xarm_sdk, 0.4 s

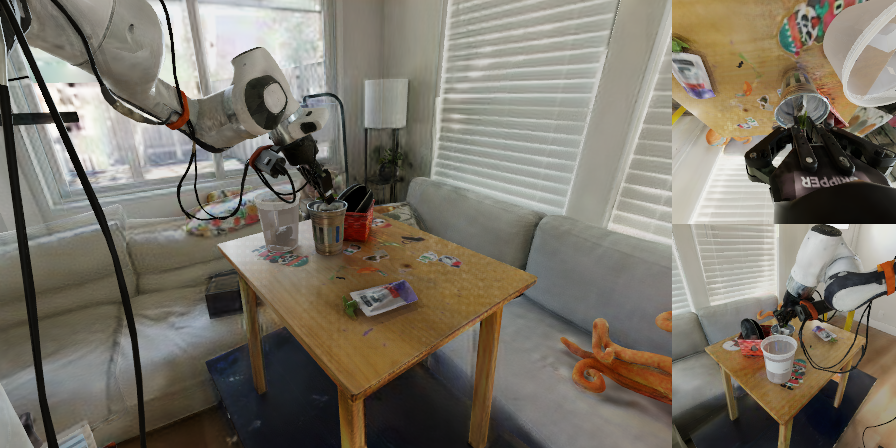R 649 132 144, 44 -12 -89, 27 96 0, 19. Camera 133 -437 385, 64 67 -38, 72 -70 -3
arm.set_servo_cartesian([649.3, 132.1, 143.6, -180.0, 26.9, 164.5])
arm.set_gripper_position(183)

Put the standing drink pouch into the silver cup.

arm.set_servo_cartesian([646.7, 128.3, 136.9, -180.2, 28.0, 164.4])
arm.set_gripper_position(344)
